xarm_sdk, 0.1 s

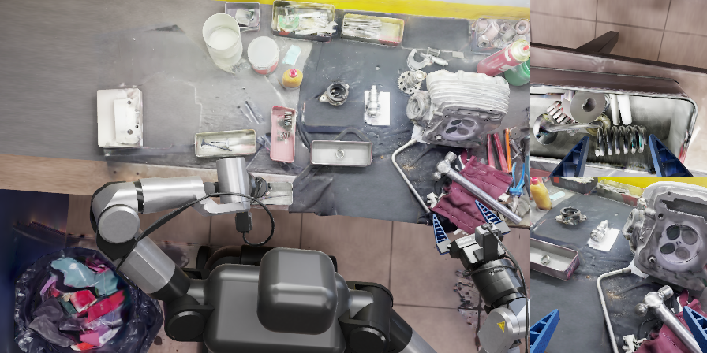R 248 -415 223, 77 30 -57, 39 -92 4, 101. L 276 97 37, 0 -9 -100, -15 98 -9, 48. Camera 246 44 1403, 4 0 -100, 8 -100 0
right.set_servo_cartesian([248.0, -414.8, 223.3, 176.1, -55.4, 26.0])
right.set_gripper_position(850)
left.set_servo_cartesian([275.8, 97.3, 37.5, -175.0, -0.6, -171.1])
left.set_gripper_position(401)

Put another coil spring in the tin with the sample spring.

left.set_servo_cartesian([274.9, 97.5, 34.6, -175.2, -0.7, -171.2])
left.set_gripper_position(405)
